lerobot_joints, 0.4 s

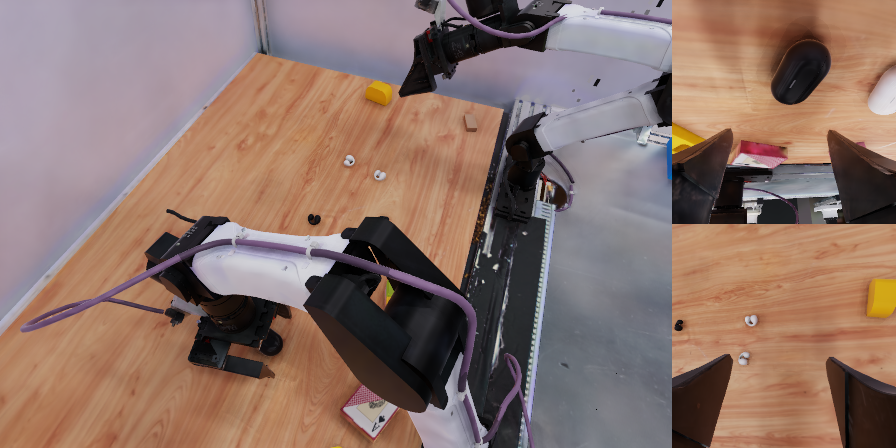R joints -16 46 37 -23 -18 3, 271 -333 176, 86 6 -51, -5 -98 -21, 92. L joints -9 113 84 -63 5 -18, 314 230 60, -6 -8 -99, 16 -98 7, 89. Camera 128 441 700, 22 -57 -79, -93 -37 0
{"right_j1.pos": -16.5, "right_j2.pos": 46.1, "right_j3.pos": 37.1, "right_j4.pos": -23.2, "right_j5.pos": -18.3, "right_j6.pos": 3.0, "right_grip.pos": 100, "left_j1.pos": -9.0, "left_j2.pos": 112.7, "left_j3.pos": 84.0, "left_j4.pos": -63.4, "left_j5.pos": 4.7, "left_j6.pos": -17.8, "left_grip.pos": 97}

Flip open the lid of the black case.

{"right_j1.pos": -16.5, "right_j2.pos": 46.1, "right_j3.pos": 37.1, "right_j4.pos": -23.2, "right_j5.pos": -18.3, "right_j6.pos": 3.0, "right_grip.pos": 100, "left_j1.pos": -3.1, "left_j2.pos": 111.9, "left_j3.pos": 85.3, "left_j4.pos": -65.0, "left_j5.pos": 9.0, "left_j6.pos": -66.6, "left_grip.pos": 98}
